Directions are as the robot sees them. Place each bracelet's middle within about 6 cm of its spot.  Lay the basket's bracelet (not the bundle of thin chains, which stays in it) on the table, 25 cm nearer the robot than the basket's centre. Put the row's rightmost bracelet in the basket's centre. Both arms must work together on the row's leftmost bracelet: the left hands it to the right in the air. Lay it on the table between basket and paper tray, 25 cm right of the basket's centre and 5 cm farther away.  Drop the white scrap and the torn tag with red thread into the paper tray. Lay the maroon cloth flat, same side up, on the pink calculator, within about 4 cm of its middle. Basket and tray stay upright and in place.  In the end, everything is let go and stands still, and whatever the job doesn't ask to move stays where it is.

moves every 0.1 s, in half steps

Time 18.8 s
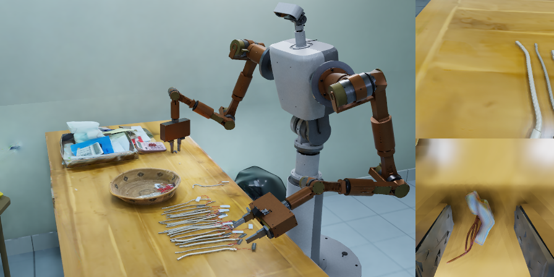C520 R458720798499600500576501565024e526689826 L523696565414538467463497593083e664681619

R500502500500500500467
R501498496500500500486
R501498498500500500489
R498498499500500500489
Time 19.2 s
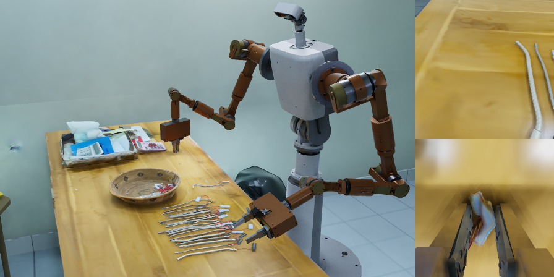C520 R458720798499600500576500565012e526689826 L523696565414538467463497593083e664681619

R500500500500500500489
R500488500
R500476500
R500458500
R500444500
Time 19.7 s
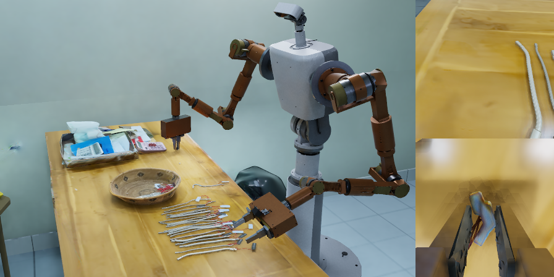C520 R460715798500600501576500565012e523689825 L523696565414538467463497593083e664681619

R496444499
R496448499
R498470499
R498492499
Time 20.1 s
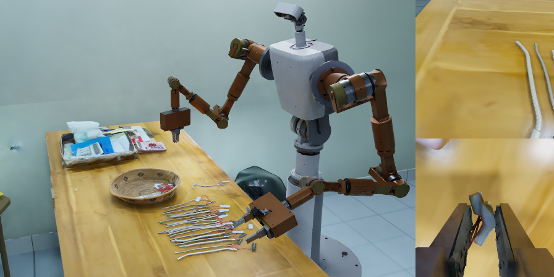C520 R459706798500600500576500565012e518688824 L523696565414538467463497593083e664681619

hold
hold
R469494504502496501490
R438488507501490503490
R399480510502484505490
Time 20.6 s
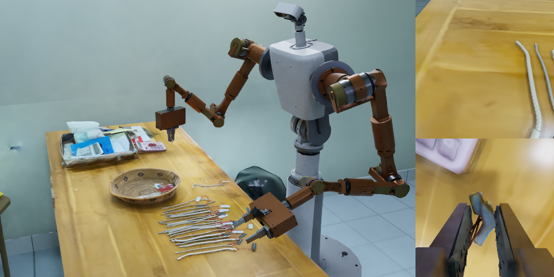C520 R453705799499600501574500568012e513686825 L523696565414538467463497593083e664681619

R373476511504480506490
R362470512506480506490
R362468512506480506490
R361472514504480508490
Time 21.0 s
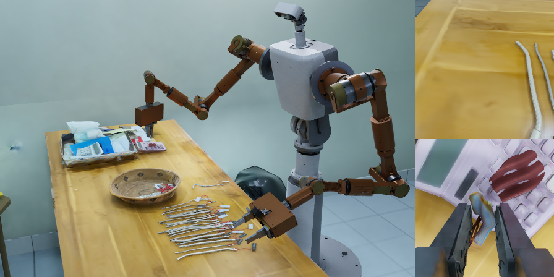C520 R422700801494600504560500580012e490674826 L523696565414538467463497593083e664681619

R361478514504480508490
R364494513504480506490
R366508513504480506490
R399522510502484505490
